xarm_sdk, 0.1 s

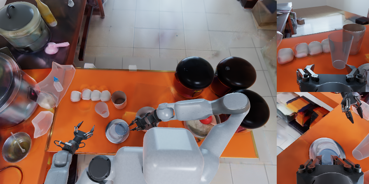R 244 114 143, -18 67 -72, 80 52 29, 26. L 269 401 125, 85 -25 -46, -30 -95 -4, 86. Camera 4 50 1290, 40 1 -92, 3 -100 0
right.set_servo_cartesian([243.6, 114.5, 143.3, 158.3, -38.8, 137.2])
right.set_gripper_position(250)
left.set_servo_cartesian([269.3, 400.7, 124.7, -175.5, -62.3, -21.7])
left.set_gripper_position(818)

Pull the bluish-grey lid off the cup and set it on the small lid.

right.set_servo_cartesian([241.1, 117.2, 126.3, 160.1, -37.4, 133.6])
right.set_gripper_position(257)
left.set_servo_cartesian([269.4, 400.6, 124.9, -175.5, -62.3, -21.7])
left.set_gripper_position(826)
